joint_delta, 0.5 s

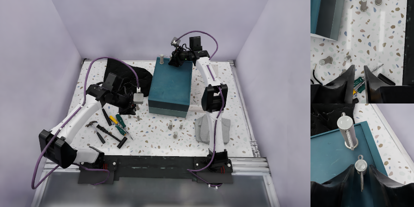R joints 10 142 139 -37 -47 -32, 582 -87 179, 39 81 -44, 90 -43 0, 27. L joints -26 76 70 -59 38 52, 219 106 202, 4 -71 -71, -100 -5 0, 14. Camera -184 -15 979, 50 2 -87, 2 -100 -1

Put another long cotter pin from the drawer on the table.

R437331288531518454501 L501496496500507504499
